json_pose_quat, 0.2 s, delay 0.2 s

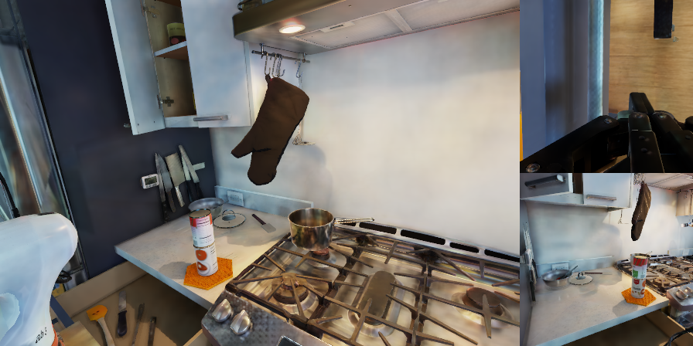R 44 423 -69, 34 -22 -91, -94 -1 -35, 0. Camera 0 -563 563, 76 61 -25, 61 -79 -8
{"arm": {"position": [0.044, 0.423, -0.069], "rotation": [0.046, -0.681, 0.702, -0.201], "gripper": 0.000}}

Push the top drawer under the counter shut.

{"arm": {"position": [0.072, 0.428, -0.090], "rotation": [0.057, -0.679, 0.704, -0.202]}}
